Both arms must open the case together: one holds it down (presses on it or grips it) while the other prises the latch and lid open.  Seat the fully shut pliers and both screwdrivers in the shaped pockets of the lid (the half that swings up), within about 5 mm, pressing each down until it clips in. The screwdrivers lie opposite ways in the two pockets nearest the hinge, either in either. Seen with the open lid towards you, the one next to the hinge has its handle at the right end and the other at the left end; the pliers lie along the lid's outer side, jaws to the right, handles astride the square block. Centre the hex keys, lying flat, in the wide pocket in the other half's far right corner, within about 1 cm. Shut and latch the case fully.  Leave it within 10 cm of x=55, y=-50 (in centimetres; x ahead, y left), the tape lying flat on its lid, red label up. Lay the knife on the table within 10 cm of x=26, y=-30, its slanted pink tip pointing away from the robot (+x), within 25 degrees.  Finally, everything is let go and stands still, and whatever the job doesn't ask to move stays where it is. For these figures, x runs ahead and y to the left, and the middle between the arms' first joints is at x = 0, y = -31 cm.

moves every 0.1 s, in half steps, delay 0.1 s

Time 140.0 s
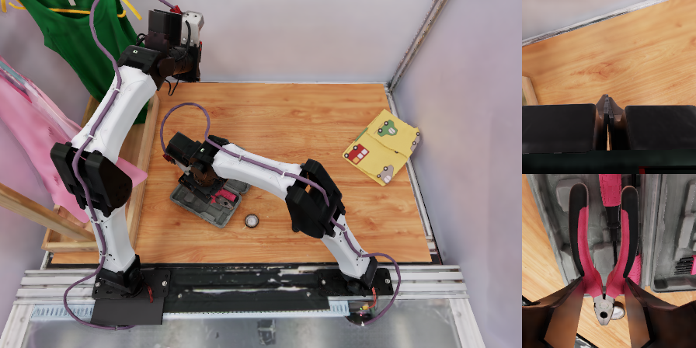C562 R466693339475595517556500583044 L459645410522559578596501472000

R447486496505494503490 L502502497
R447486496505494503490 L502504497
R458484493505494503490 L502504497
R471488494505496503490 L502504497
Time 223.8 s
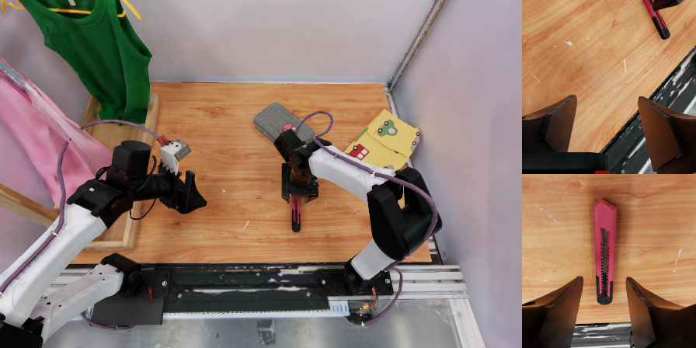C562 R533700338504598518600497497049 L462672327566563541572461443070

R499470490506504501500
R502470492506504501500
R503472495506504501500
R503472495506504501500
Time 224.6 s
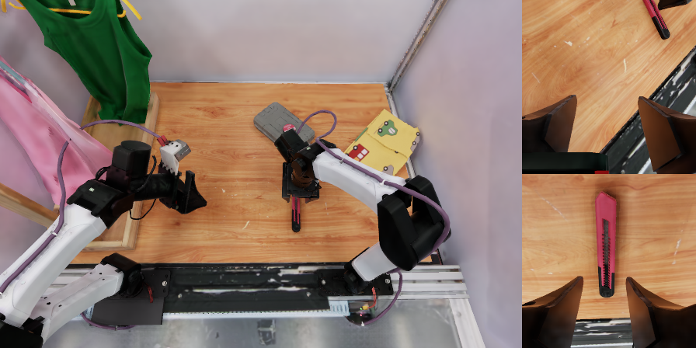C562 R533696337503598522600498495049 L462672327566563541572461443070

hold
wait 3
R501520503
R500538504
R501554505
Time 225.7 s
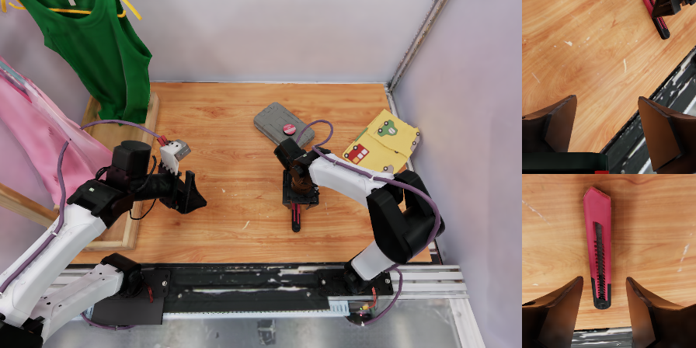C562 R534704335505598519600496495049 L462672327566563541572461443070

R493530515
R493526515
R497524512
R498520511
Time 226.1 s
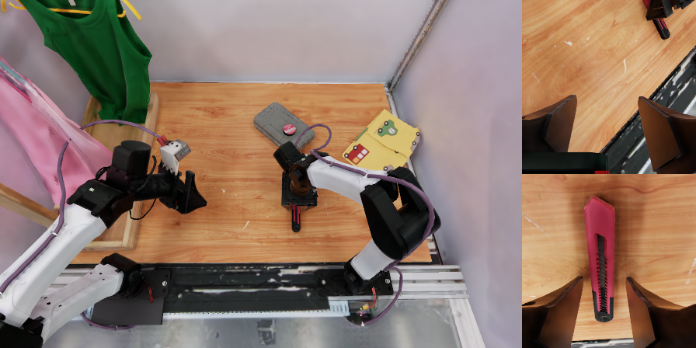C562 R533708336504598520600497495049 L462672327566563541572461443070

R498520511
R497520510502500501462
R497520510502500501462
R500520507500500500472
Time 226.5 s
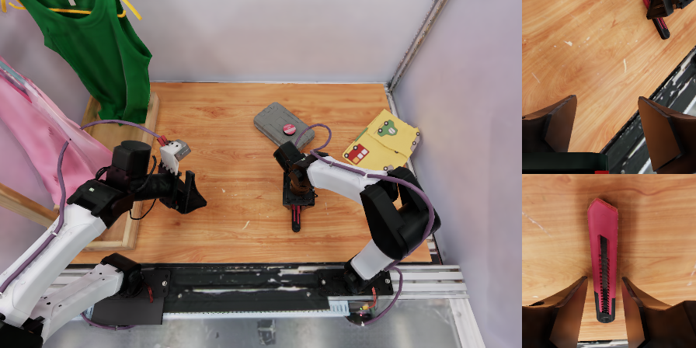C562 R532708336503598521600498495031 L462672327566563541572461443070

R505518503499500497488
R505518503499500497488
R505518503499500497488
R505518503
R505518503
R503508502
R505496503
R505486503
R505476503
R499438502
R492400505
R463390515
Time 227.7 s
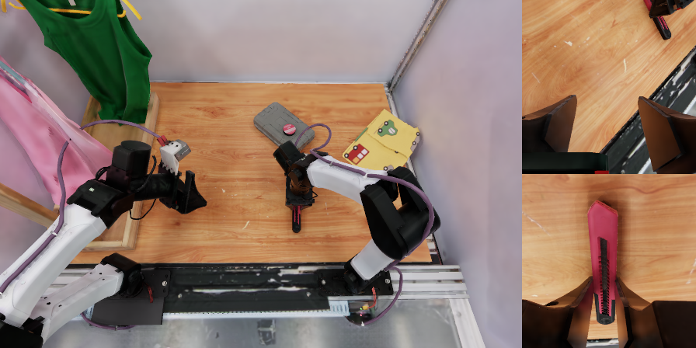C562 R533706336504598519600497495023 L462672327566563541572461443070

R436398520505498503490
R426422511
R420452505498496499490
R420472505
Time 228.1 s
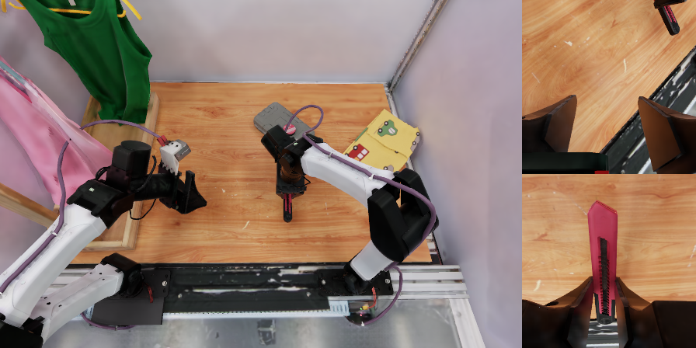C562 R523693340502597523600499497023 L462672327566563541572461443070

R419478510
R415482514498500499490
R411486516
R412492517
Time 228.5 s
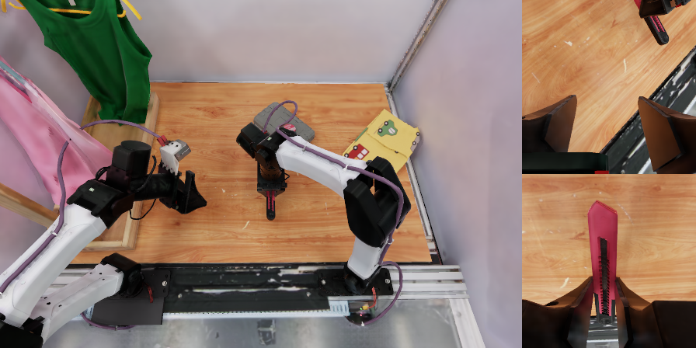C562 R510693341503598521600497499023 L462672327566563541572461443070

R413504515502500501490
R413512515
R421512515
R443522512
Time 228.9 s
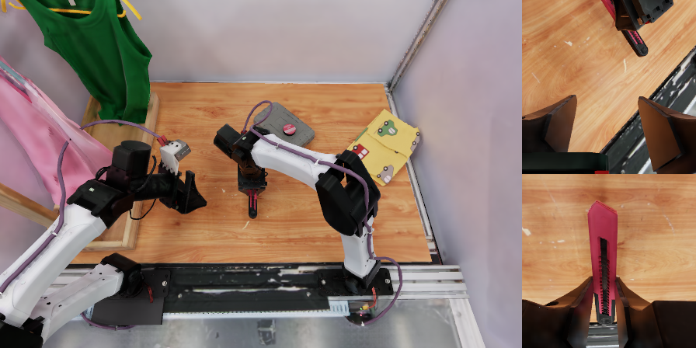C562 R499695343503598521600497501023 L462672327566563541572461443070

R467526508
R484520507
R489522507
R492528505
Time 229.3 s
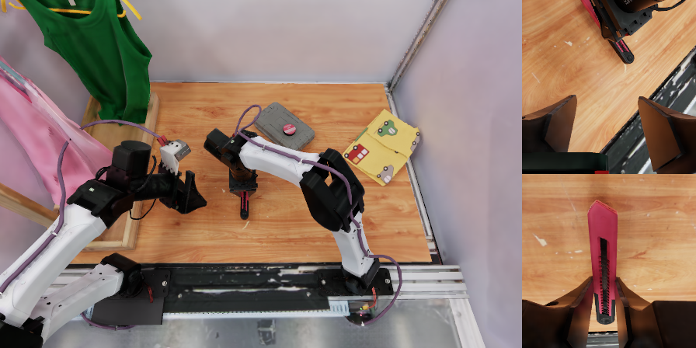C562 R492700344503598521600497501023 L462672327566563541572461443070

R497532501
R496528502
R496524502
R493516503
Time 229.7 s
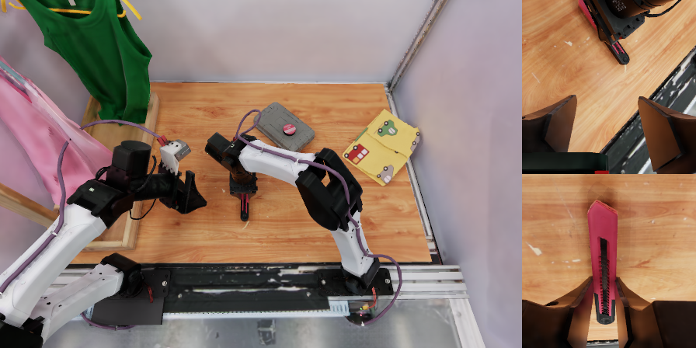C562 R493705343504598521600496500023 L462672327566563541572461443070

R496516502
R496516502
R497518501
R497514501
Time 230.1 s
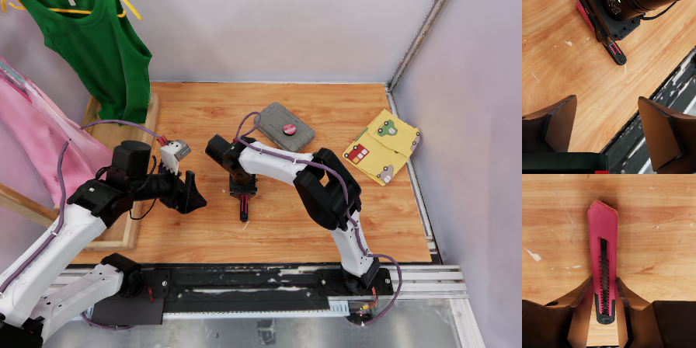C562 R492707344503598521600497500023 L462672327566563541572461443070

R497508501
R497506501
R498506499
R498506499
R498506499
R498506499
R497506501
R498506499500500500520
R497506501500500500520
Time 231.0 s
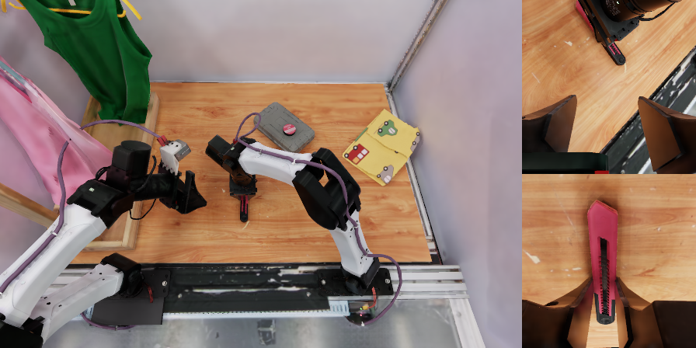C562 R492708344503598521600497500024 L462672327566563541572461443070

R497506501500500500517
R494508499
R493508500
R493508500
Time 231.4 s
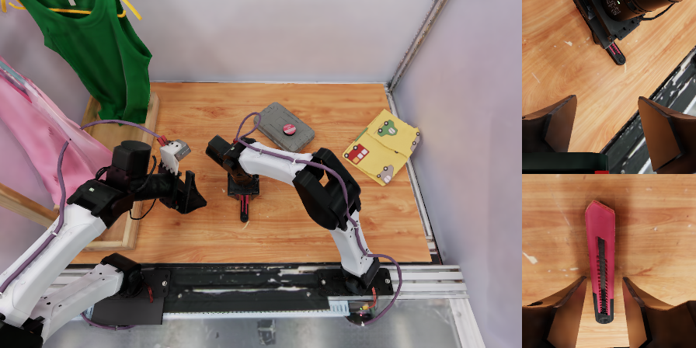C562 R493707344504598522600496500041 L462672327566563541572461443070

R494508499
R494480499
R493452500
R493434500
R493416500
R494418499
R499424495
R501438494
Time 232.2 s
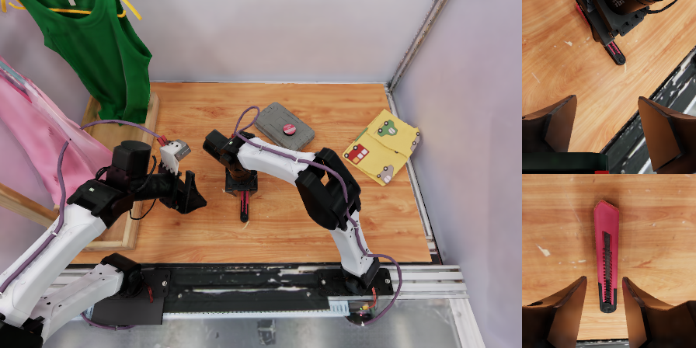C562 R491703345504597522600496500041 L462672327566563541572461443070

R500444496
R498450496
R497452498501498505500
R494452499503498507500
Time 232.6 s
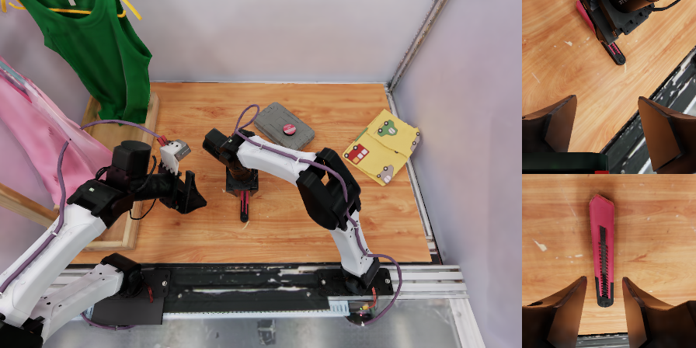C562 R492701344506598520600494500041 L462672327566563541572461443070

R493454500503498507500
R496464500503498507500
R498478499
R499496497
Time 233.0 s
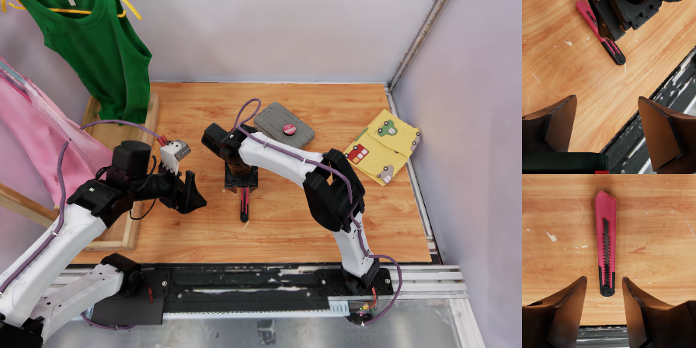C562 R492695345503598522600497500041 L462672327566563541572461443070

R501508498
R500510500
R500510500
R500510500
R500510500
R500510500
R502510501
R503510499
R503508499
R503508499
R503508499
R503508499
R503508499
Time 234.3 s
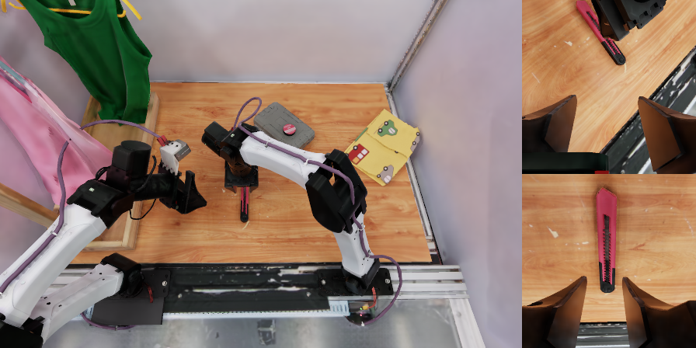C562 R492694344502598522600498500041 L462672327566563541572461443070

R500506500
R500504500
hold
hold
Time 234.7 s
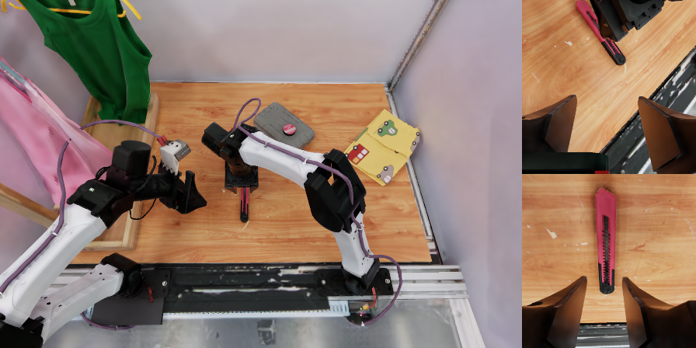C562 R492695344503598521600497501041 L462672327566563541572461443070

hold
hold
L508500486500506500518
L517502475500512500518
L521500469500516500514
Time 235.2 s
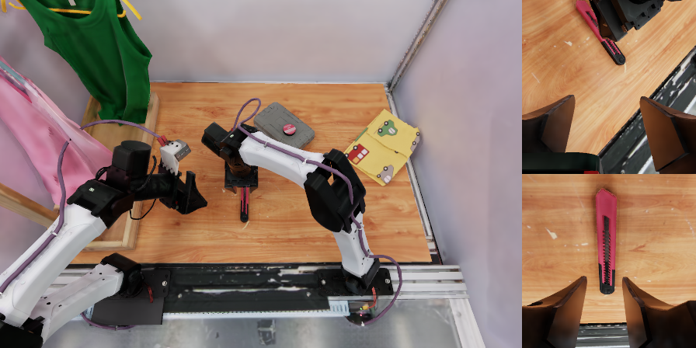C562 R492695344502598521600497501041 L463672327567563541572461442080

L517502473500512500500
L510502476500510500500
L509502477500508500500
L510504476497510501500
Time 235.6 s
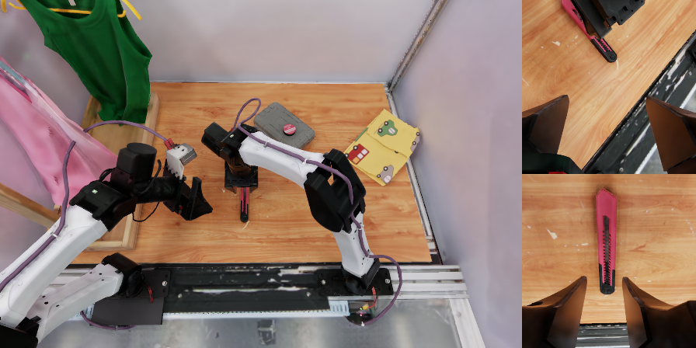C562 R492695344502598522600497501041 L466671324569562537568461438087

L509506473497510501500
L508506475497510501500
L509506473497510501500
L507506476497508501500
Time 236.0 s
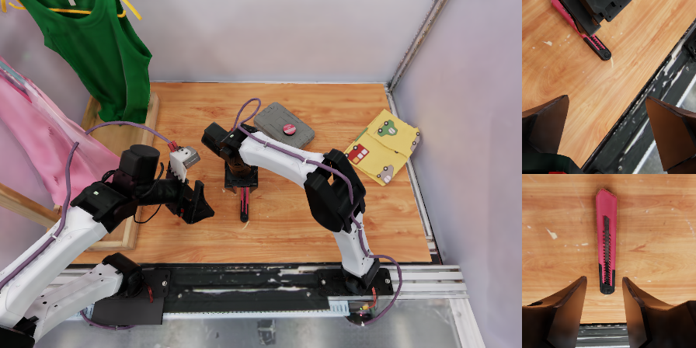C562 R492695344502598522600497501041 L468671322571562534565461435087

L503506480497506501500
L498506487
L497506489
L497506489
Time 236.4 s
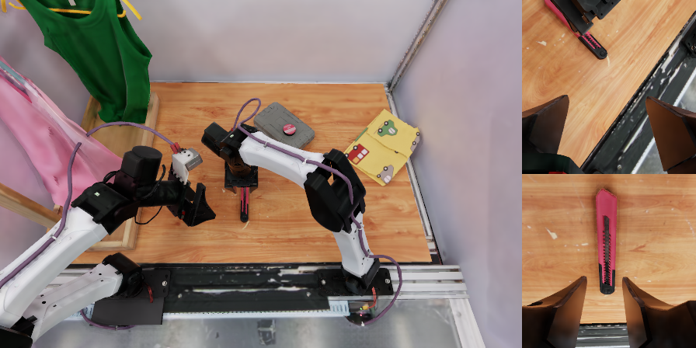C562 R492695344502598521600497501041 L469671320571562532564461433087

L497506489
L499506490
L498506492
L500508493
L499508495
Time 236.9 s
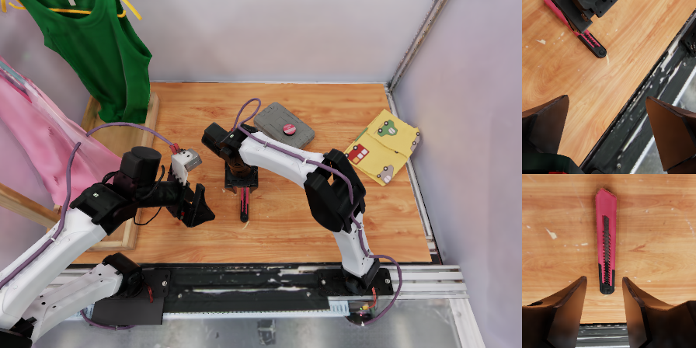C562 R492695344503598521600497501041 L468671319571562532564461433087

L500506496
hold
hold
hold
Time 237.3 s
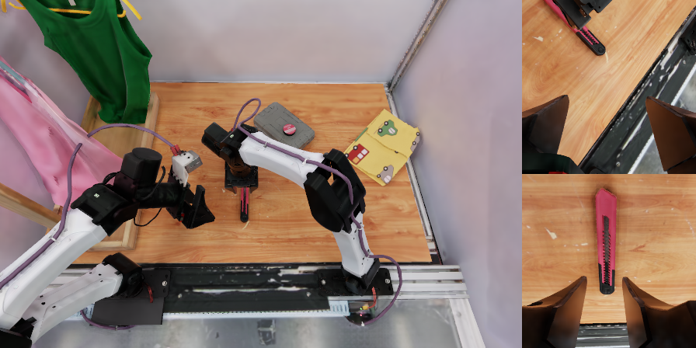C562 R492695344503598521600497501041 L468672319571563531563461433087

hold
hold
hold
hold
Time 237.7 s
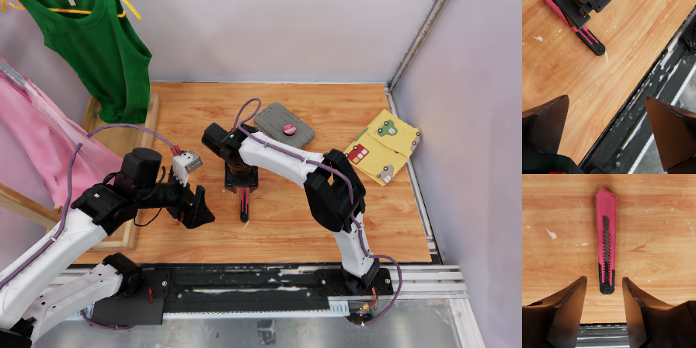C562 R492695344503598521600497501041 L468672319571563531563461433087

hold
hold
hold
hold
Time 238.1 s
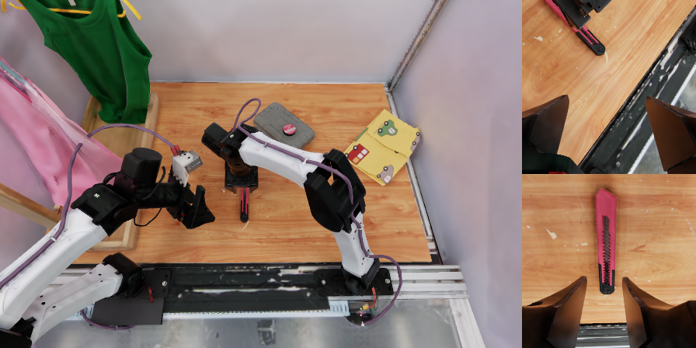C562 R492695344503598521600497501041 L468672319571563531563461433087

hold
hold
hold
hold
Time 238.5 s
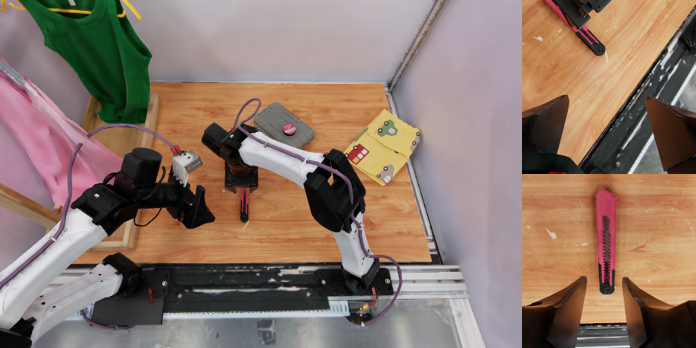C562 R492695344503598521600497501041 L468672319571563531563461433087

done
